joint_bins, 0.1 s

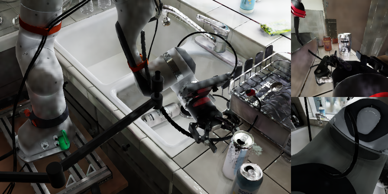R joints -9 14 -28 -138 -107 113 -24, 321 -508 86, -18 -98 -9, -98 18 -4, 79. Camera -201 -838 832, 42 58 -70, 81 -58 0

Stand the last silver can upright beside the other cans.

130 116 131 121 148 132 129 231
